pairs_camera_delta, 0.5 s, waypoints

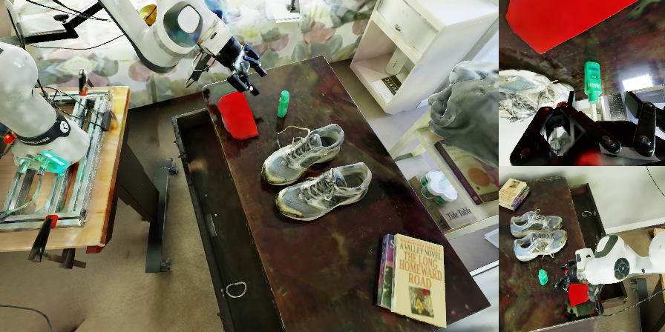R 35 -250 820, 69 51 52, 29 -85 45, 77. Camera 731, -1 -46 -89

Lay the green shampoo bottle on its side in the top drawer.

position x=+67 y=+51 z=+52 rotation rx=+1.1 ry=-0.3 rz=+0.7 grip=-1
